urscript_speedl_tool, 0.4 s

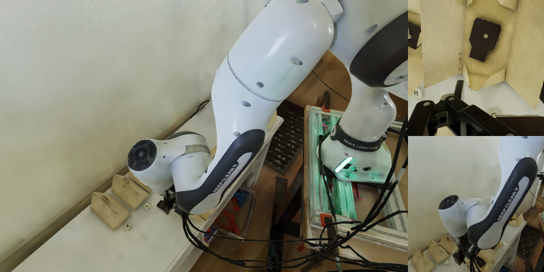R -78 702 360, 14 96 24, -48 28 -83, 88. Camera 764, 0 75 66, 100 0 0

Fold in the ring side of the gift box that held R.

speedl(in_tool([-0.001, -0.060, -0.005, -0.03, 0.00, -0.01]), a=5)
rq_move(0)
